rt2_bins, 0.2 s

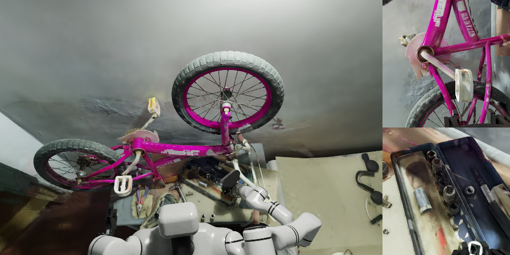R 300 -216 47, 36 27 -89, 61 -79 0, 24. L 159 295 313, 97 2 -26, -26 -1 -97, 50. Camera -19 -33 1398, 45 -1 -89, -5 -100 -1

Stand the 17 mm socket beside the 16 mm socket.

0 128 128 133 128 128 128 255 128 128 128 128 128 128 50
